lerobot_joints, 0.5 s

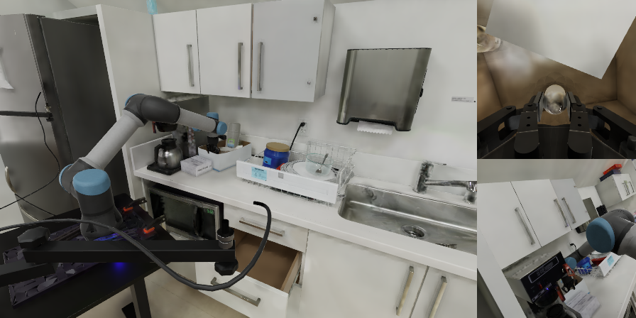R joints -173 -38 61 -111 -89 14, 767 229 57, -4 1 -100, -13 -99 -1, 30. Camera -196 -978 657, 66 66 -37, 71 -71 0
{"j1.pos": -173.3, "j2.pos": -37.9, "j3.pos": 60.5, "j4.pos": -110.8, "j5.pos": -89.3, "j6.pos": 14.3, "grip.pos": 35}

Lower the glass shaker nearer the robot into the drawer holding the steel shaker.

{"j1.pos": -175.4, "j2.pos": -52.5, "j3.pos": 72.8, "j4.pos": -122.1, "j5.pos": -86.3, "j6.pos": 12.3, "grip.pos": 0}
